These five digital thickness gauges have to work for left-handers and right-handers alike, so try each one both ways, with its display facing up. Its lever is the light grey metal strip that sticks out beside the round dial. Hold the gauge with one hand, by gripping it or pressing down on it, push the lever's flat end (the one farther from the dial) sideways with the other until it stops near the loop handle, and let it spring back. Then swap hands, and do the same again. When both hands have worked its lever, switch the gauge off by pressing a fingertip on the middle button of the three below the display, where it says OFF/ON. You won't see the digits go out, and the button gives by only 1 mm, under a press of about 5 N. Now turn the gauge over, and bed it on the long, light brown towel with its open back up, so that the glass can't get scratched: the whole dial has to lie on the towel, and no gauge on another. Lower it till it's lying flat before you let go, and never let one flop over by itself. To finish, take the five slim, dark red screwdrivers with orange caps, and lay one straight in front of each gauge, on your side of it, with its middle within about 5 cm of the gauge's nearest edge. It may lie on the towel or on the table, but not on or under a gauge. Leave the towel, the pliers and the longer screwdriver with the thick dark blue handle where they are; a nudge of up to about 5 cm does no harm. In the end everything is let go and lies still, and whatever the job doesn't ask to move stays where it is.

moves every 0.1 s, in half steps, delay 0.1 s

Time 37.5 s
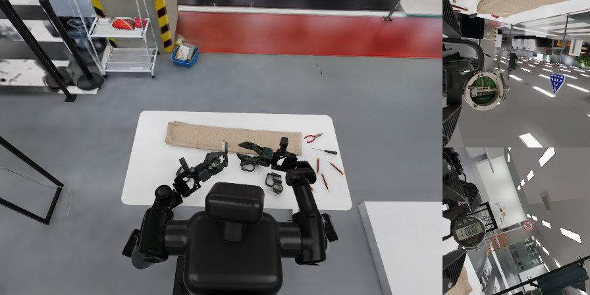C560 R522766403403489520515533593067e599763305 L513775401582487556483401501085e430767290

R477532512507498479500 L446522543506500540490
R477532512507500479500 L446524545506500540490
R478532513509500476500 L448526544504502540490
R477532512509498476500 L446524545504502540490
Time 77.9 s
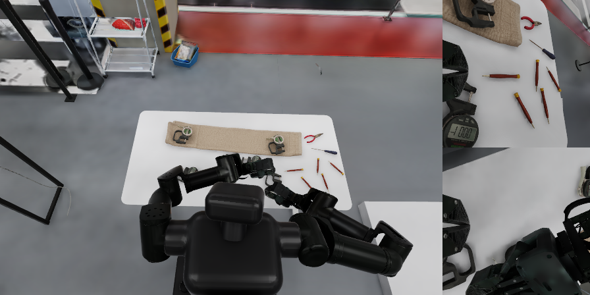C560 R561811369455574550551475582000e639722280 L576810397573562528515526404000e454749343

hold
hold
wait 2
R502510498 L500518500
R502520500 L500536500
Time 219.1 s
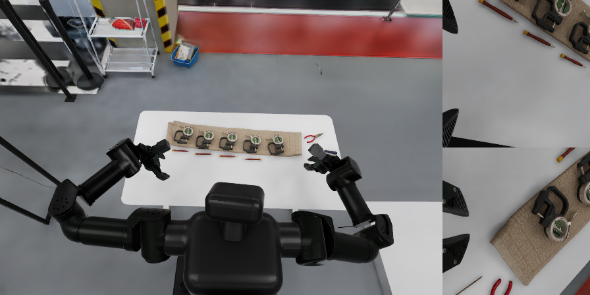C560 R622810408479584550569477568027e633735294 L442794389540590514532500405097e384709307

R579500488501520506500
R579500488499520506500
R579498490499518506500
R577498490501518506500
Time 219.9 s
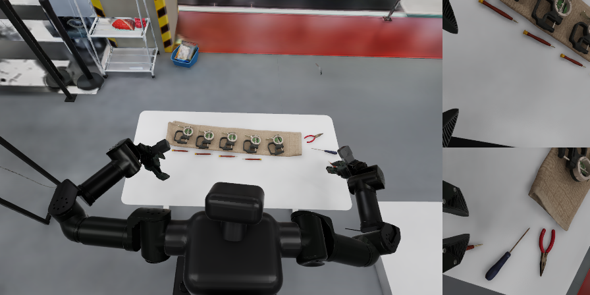C560 R651811403484582554586485548027e633735291 L442794389540590514532500405097e384709307

R538496498503512504500
R532496497501510504500
R530500495501510504500
R524498498500508502500
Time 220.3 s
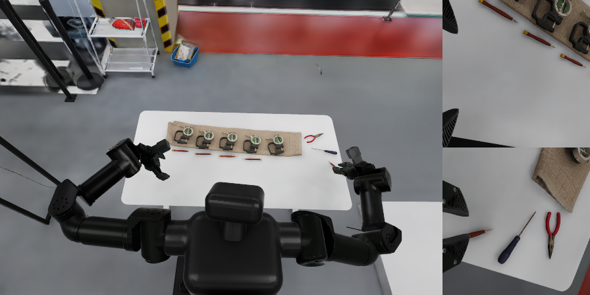C560 R659811403486582556590488541027e633735292 L442794389540590514532500405097e384709307

R520498499500506502500
R518498499500506502500
R516498500500506502500
R516498500
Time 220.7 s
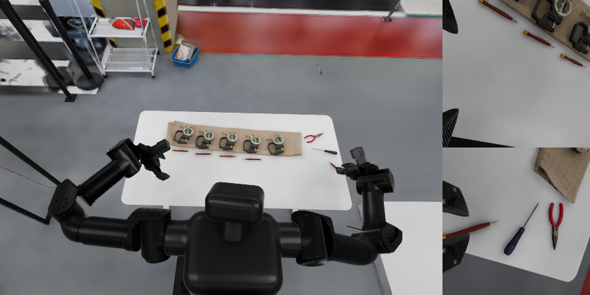C560 R663811402487582556592489537027e633735293 L442794389540590514532500405097e384709307

R512498500502504502500
R508498501
R506500499500504502500
R504500499
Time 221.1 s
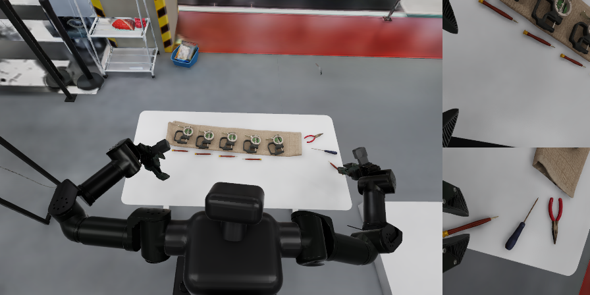C560 R665810402488581557593489535027e633735293 L442794389540590514532500405097e384709307

hold
hold
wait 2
R500512510
R497526519
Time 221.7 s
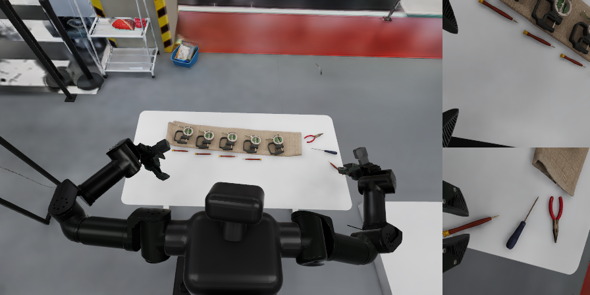C560 R665811402488581557594490534027e633735294 L442794389540590514532500405097e384709307

R492548528
R491560532
R489552522
R493538509
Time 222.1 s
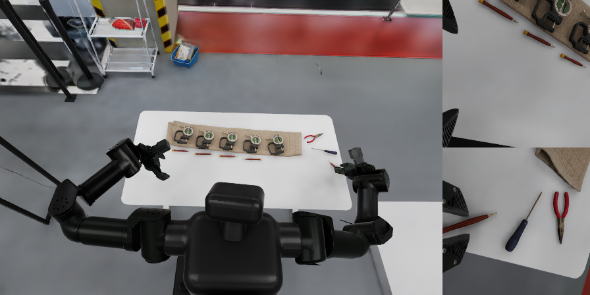C560 R664820407488581557594490534027e629739301 L442794389540590514532500405097e384709307

R500518502500500500473
R500508500500500500473
R500500502500498498481
R498502500500500498491
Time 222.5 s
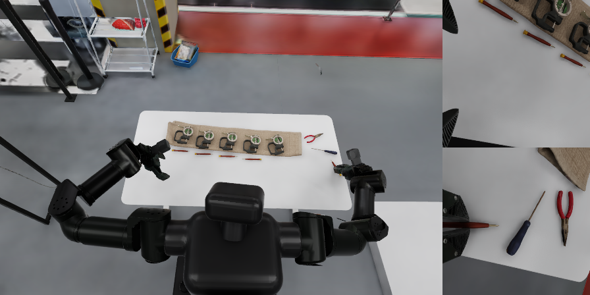C560 R664823408488581557594490534010e628740303 L442794389540590514532500405097e384709307

R498500500500500500491
R498500498500498500491
R500478498
R500454498
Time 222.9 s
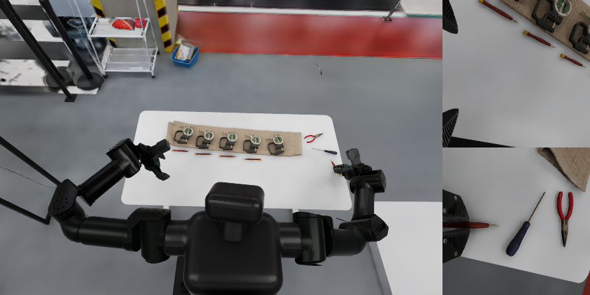C560 R663823408488581557593490534010e628740303 L442794389540590514532500405097e384709307

R477446506502486500491
R450456506502474498491
R458476502500480498491
R452492503500480498491
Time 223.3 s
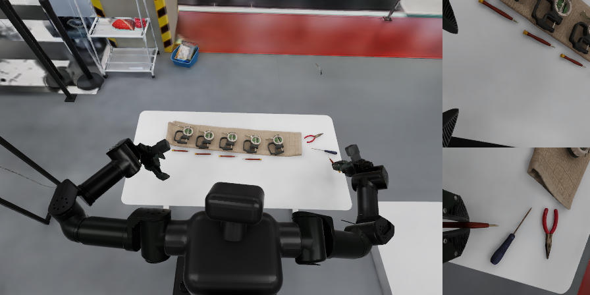C560 R657814409482581556589490543010e631737299 L442794389540590514532500405097e384709307

R438500503502476498491
R426502505502474498491
R428502503500474498491
R426500505502474498491
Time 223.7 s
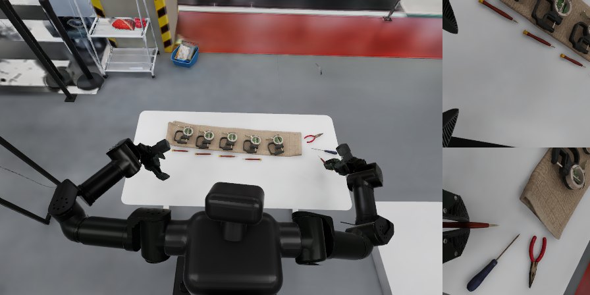C560 R645814410474581553581488557010e631737298 L442794389540590514532500405097e384709307

R426500507502474498491
R456500505500484500491
R455500507502486500491
R440500507502480498491
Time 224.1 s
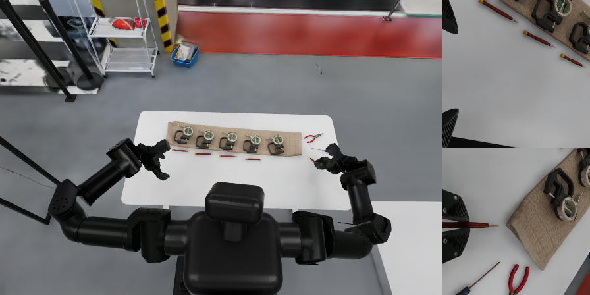C560 R633814411467581549572487569010e630738299 L442794389540590514532500405097e384709307

R420500506502474500491
R452498505502484500491e489512508
R453500507502484500491e487514510
R437500510502478500491
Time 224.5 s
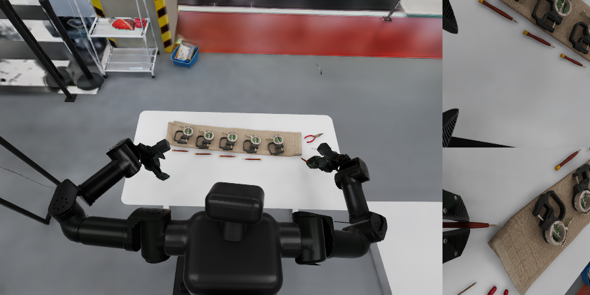C560 R621814411461581545561486578010e629740301 L442794389540590514532500405097e384709307

R423500510502474500491
R455498507502486500491
R452498505502486500491
R438500505502478498491
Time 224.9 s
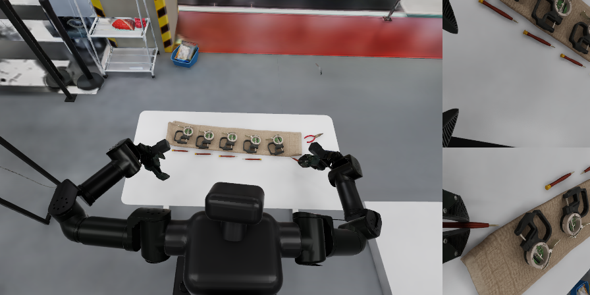C560 R610815412456580540550485585010e627741304 L442794389540590514532500405097e384709307

R418498508502474500491
R453498507500486500491
R453498507502484500491
R438500507502478500491
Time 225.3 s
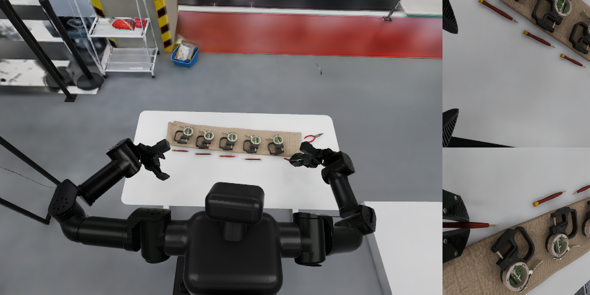C560 R599815413451580534538485591010e624743307 L442794389540590514532500405097e384709307

R426500507502476500491
R455500507502486500491
R464506505502486500491
R464514503500482498491
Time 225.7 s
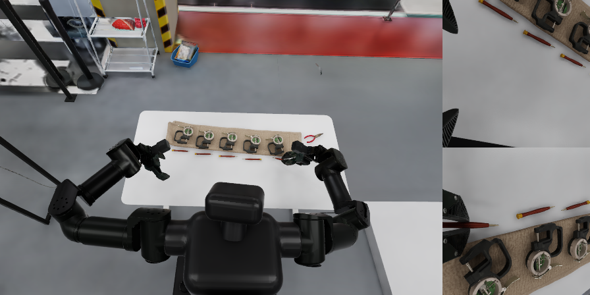C560 R588815414447580528525483595010e621744312 L442794389540590514532500405097e384709307

R460514504500482500491
R469510507502488500491
R484506504500494500491
R492510501
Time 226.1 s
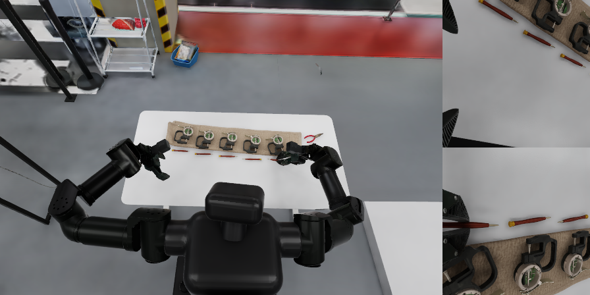C560 R582818415445581522515483597010e618745316 L442794389540590514532500405097e384709307

R498514502
R498516500
R498514500
R498514500
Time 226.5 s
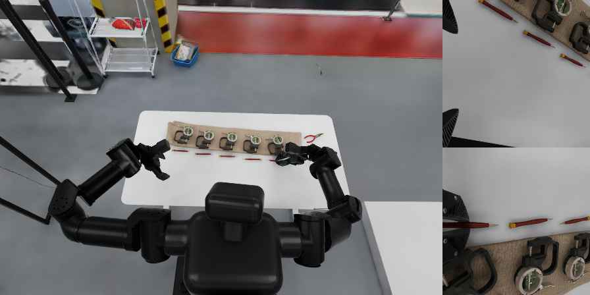C560 R581820415445580522514483598010e617746317 L442794389540590514532500405097e384709307

R498510500
R498506502
R498506502
R498504500
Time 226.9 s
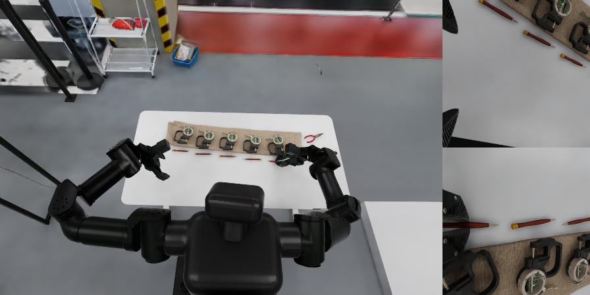C560 R581822415445580522514483598010e616746318 L442794389540590514532500405097e384709307

hold
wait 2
R498500500502500500514
R498500500500500500508
R500502498500500500506
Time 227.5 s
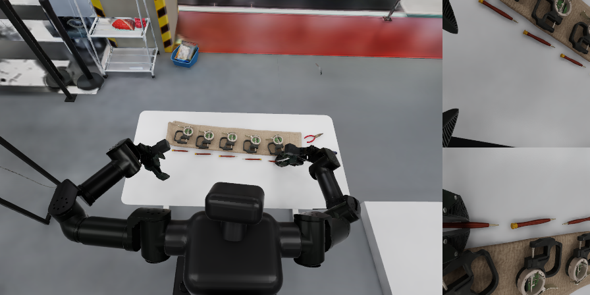C560 R581823415445580522514483597013e616746318 L442794389540590514532500405097e384709307

hold
hold
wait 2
R502476500
R502450500
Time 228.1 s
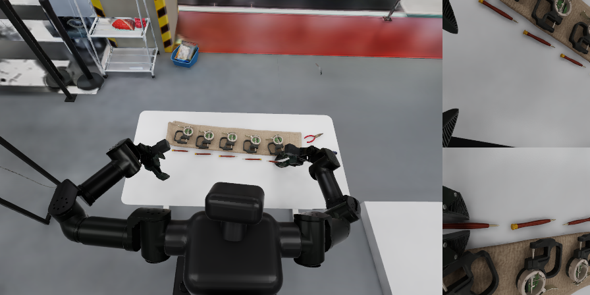C560 R581822415445580522514483597017e617746317 L442794389540590514532500405097e384709307

R509422480496506501500
R515410455490512502500
R521430440490512502500
R521454438492510501500
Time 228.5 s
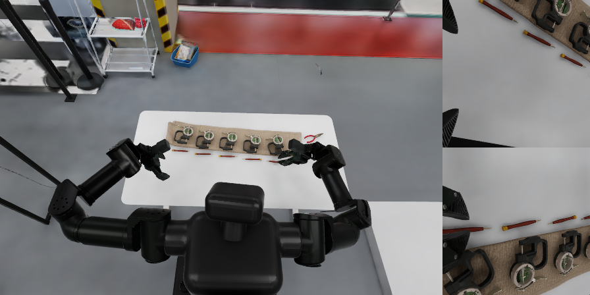C560 R582807409445581522520488597017e624742310 L442794389540590514532500405097e384709307

R520468434492510501500
R514482461496506501500
R515484463494506499540
R512480458492508501540
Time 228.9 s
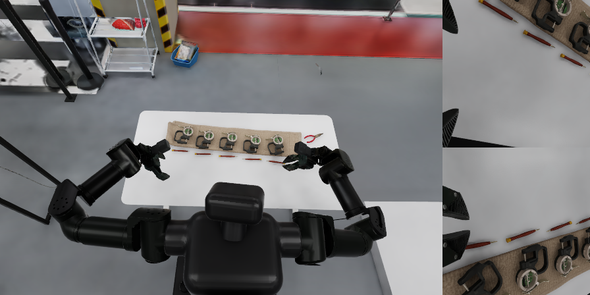C560 R585801399445581521526492596021e631737301 L442794389540590514532500405097e384709307

R514476461496506501540
R513484468496506501540
R510488472496506501540
R507490481498504500530
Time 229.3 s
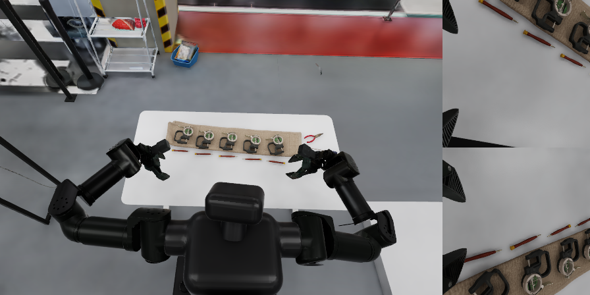C560 R587797392446581521531496595073e634733295 L442794389540590514532500405097e384709307

R506492483496502501516e502500488
R506494485496504501506e500500490
R502494490
R502494486496504501500
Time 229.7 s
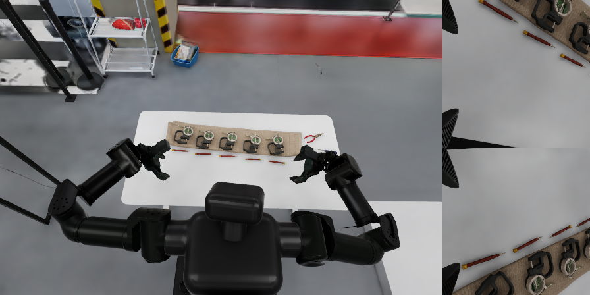C560 R589795389446581521533498594096e635731292 L442794389540590514532500405097e384709307

R504492487496504501500
R504492489498504500500
R503496493
hold
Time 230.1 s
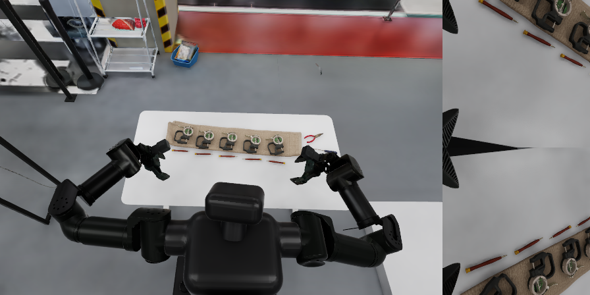C560 R589794387446582521536500593096e636730290 L442794389540590514532500405097e384709307

hold
hold
hold
hold
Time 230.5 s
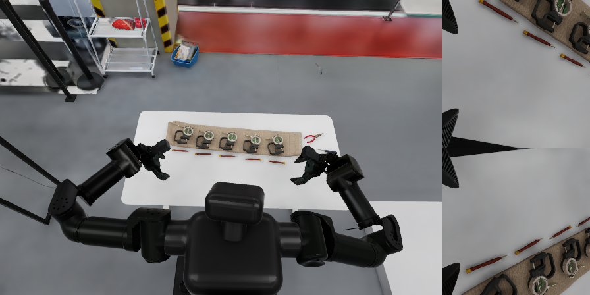C560 R589794387446582521536500593096e636730290 L442794389540590514532500405097e384709307

hold
hold
hold
hold
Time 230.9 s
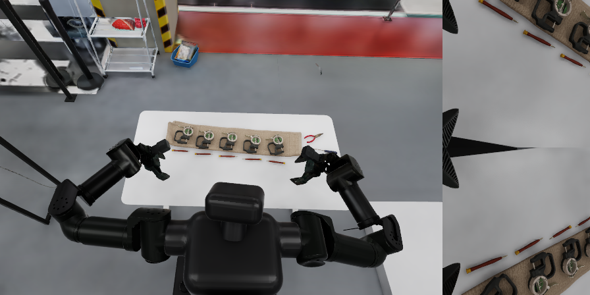C560 R589794387446582521536500593096e636730290 L442794389540590514532500405097e384709307

hold
hold
hold
hold
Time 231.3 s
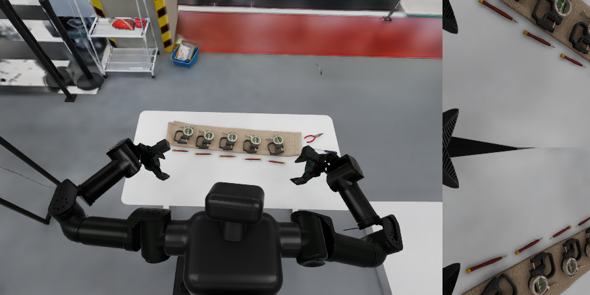C560 R589794387446582521536500593096e636730290 L442794389540590514532500405097e384709307

done
